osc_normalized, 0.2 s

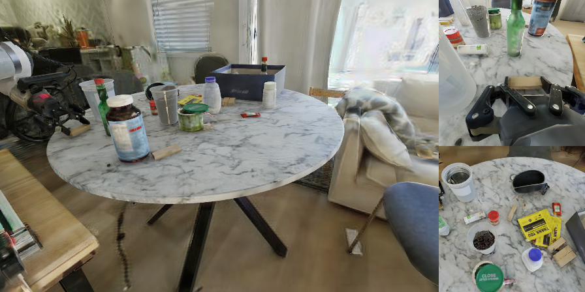R 321 141 18, 28 -79 -54, -94 -34 1, 75. Camera 82 -643 284, 69 55 -47, 60 -80 -4

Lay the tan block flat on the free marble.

[-0.001, -0.003, -0.006, 0.000, 0.000, 0.000, -0.36]
